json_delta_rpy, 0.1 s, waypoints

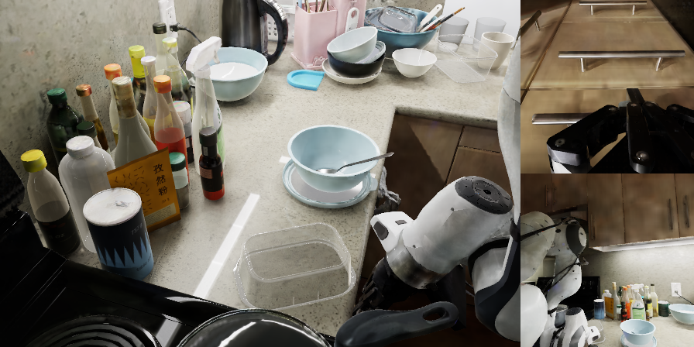R 467 156 -99, 36 7 -93, -21 98 0, 1. Camera 364 658 593, 41 -68 -61, -85 -52 0

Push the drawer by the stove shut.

{"arm": {"position": {"x": -27.3, "y": -8.8, "z": 20.5}, "rotation": {"roll": 0.4, "pitch": -0.6, "yaw": -0.4}, "grip": 0.03}}
